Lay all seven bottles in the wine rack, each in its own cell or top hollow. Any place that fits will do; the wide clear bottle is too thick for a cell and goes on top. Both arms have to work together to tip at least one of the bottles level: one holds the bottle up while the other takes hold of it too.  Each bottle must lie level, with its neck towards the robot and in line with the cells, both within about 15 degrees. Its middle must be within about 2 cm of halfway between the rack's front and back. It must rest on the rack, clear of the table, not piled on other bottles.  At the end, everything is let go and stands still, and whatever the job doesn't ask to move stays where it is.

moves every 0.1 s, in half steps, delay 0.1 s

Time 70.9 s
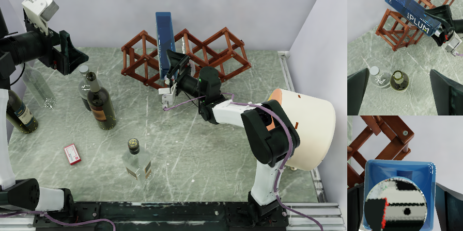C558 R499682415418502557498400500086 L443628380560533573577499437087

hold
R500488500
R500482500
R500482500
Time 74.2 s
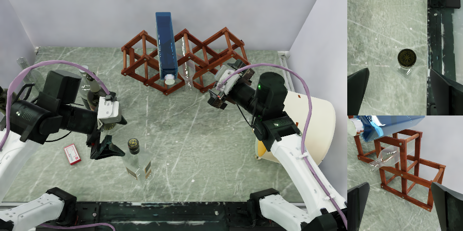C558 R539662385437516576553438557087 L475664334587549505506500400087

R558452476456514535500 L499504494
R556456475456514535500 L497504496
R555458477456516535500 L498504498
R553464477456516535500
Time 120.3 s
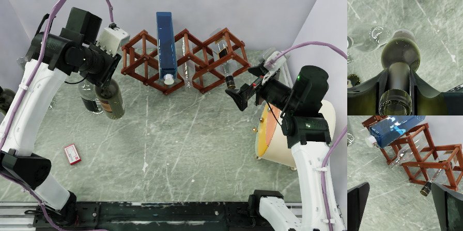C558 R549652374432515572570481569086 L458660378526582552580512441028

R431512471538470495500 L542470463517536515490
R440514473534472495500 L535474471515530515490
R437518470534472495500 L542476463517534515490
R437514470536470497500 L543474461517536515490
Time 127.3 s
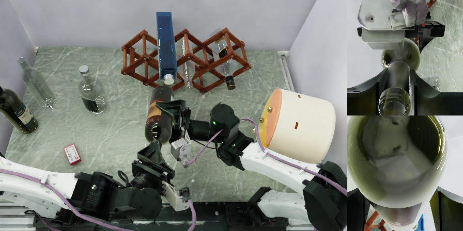C558 R494674355401504514500405530074 L497664327552525581501595470028

R499506494535498501490 L506514489533500500490
R501508494531498502490 L506512489531502500490
R500508492527498501490 L504512489527502501490
R500510492524498499490 L504512489525502501490
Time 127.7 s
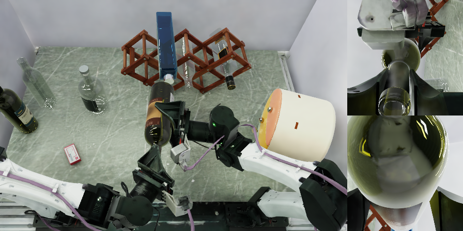C558 R493673355401502513500401513074 L497669326552511585502599487028

R500512492520498500490 L504514489521502502490
R503516493516498499490 L504512491516502501490
R503520495512498500490 L507516493513502504490
R503520495508498498490 L507516493509502506490
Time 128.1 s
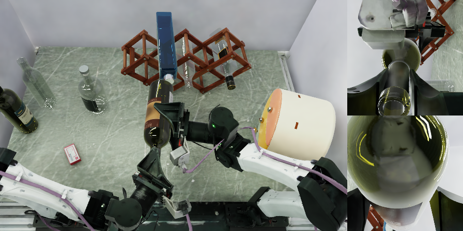C558 R492672355401501513500400505074 L497670326551503586502600496028

R505522495508500498490 L507522493508504509490
R505524495505500497490 L507524493508506509490
R505524497505500497514 L507524493506506509490
R505524497504500497513 L507522495506506509490
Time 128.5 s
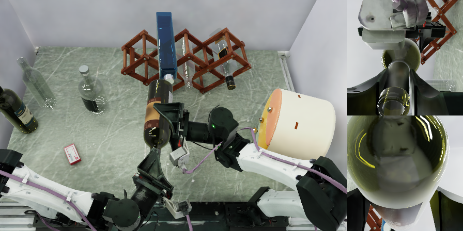C558 R492672355401500512500400503074 L497671326551501586502600498028

R507522496504500497512 L507520495504506509490
R505514497 L509524494505506515490
R505516497 L507528496506504519490
R504516497493500497500 L507528496508504521490
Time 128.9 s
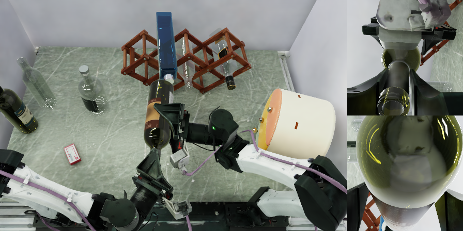C558 R493673354401500513500400498086 L497670325551499586507600497028

R502514498493498497500 L505526497508504519490
R500510498493498497500 L505522497505504517490
L504512499505504513490
R498496498 L504506499504502507490
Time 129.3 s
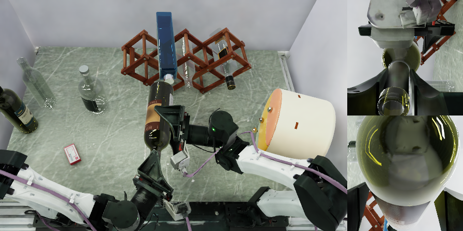C558 R493676354401501513499400500086 L497673325551500586502600499028

R498496498 L504506499504502507490
R498496498 L505504497502504508490
R498494498 L505502497
R498494500 L504500499
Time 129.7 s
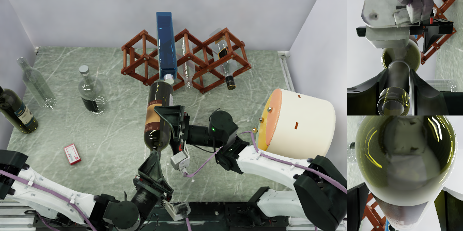C558 R493676354401502512498400501086 L497674325551501586498600500028

R498490502 L504496499
R499490504 L504494499
R498488502 L504492497499502494490
R499486504 L500492500498500492490
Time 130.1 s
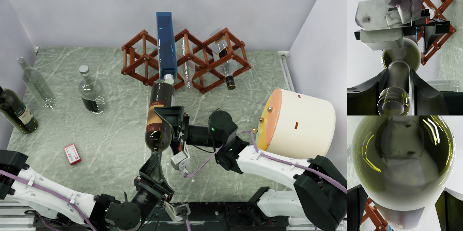C558 R493677353401503511497400503086 L497675325552502585495600501028

R499486504505502503500 L496492501498498492490
R501486504505502503500 L493492504498496492490
R500488502505502503500 L493492504499496494490
R500490502 L493492504499494494490
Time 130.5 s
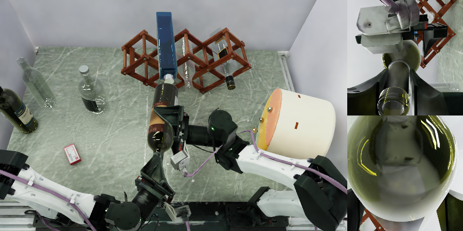C558 R493677353401503511497400503086 L499675324555502584496600501028

R501490504 L493494504499496496490
R503490504 L494496501
R503490504 L494498501
R500492502
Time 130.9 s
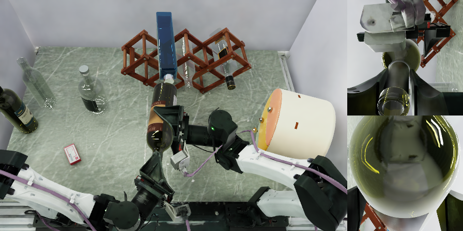C558 R493676353401503511497400503086 L498674324554501584498600500028

R500492500
R500494500
R502496502
hold
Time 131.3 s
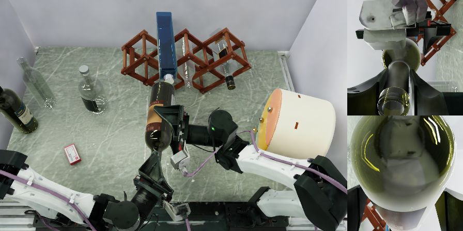C558 R493676354401502511498400502086 L497673325553501585499600500028

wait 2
R505496497502500502500
R514492497503502504500
R536492495505506505500
R557494491505512505500
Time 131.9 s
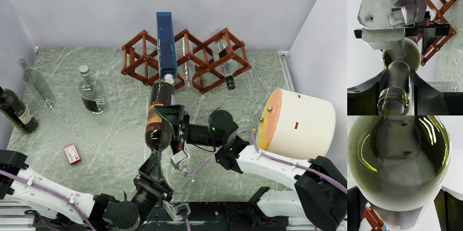C558 R493675353401501511499400501086 L497673325553501585499600500028

R573512489501514504500
R575522489498516502500
R580524500480516502500 L496502503
R585530507461516500500 L496504503
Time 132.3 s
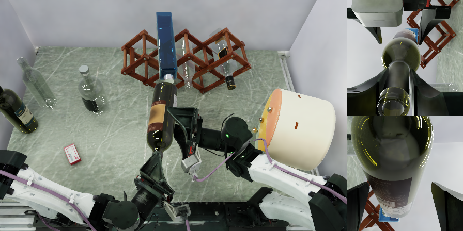C558 R501672352401497517503400497086 L498673324554501584498600500028

R580530523443516499500 L498502502
R569538527431514500500
R551540531422510499500 L510524500497498496490
R544526536421510502500 L518546498495498493490
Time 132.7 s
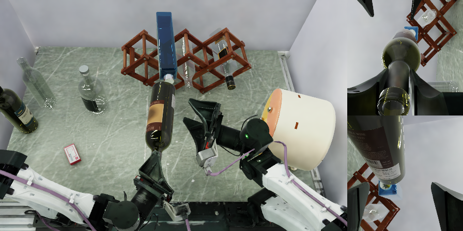C558 R515668355405493530509400505086 L498673325553501585498600501028

R537512531429510504500 L529572502495498495490
R532510526434508507500 L536590505495498497490
R526518519438506506500 L531594510496498499490
R525518522440506506500 L528588527498498498490
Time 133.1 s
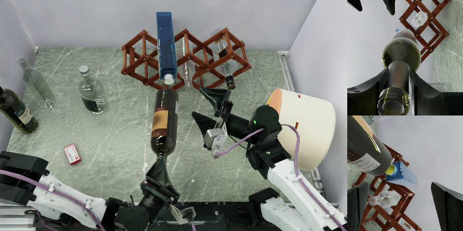C558 R522664362408499539515406531086 L502683324551503586495600500028

R523516524442506505500 L526580540500498498490
R523516524444506505500 L526574548500496498490
R523516522444506507500 L522566559502496500490
R525520522442506507500 L519556566504496501490
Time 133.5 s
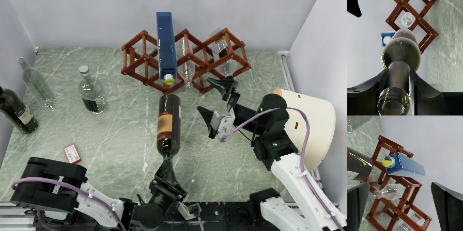C558 R527660367410502544520413546086 L506697330548505587491600499028

R522516520442506507500 L520546569506496499490
R522514520445508509500 L519542574508496500490
R522514518445506509500 L521536573508496498490
R524516516445508509500 L523530575509496496490
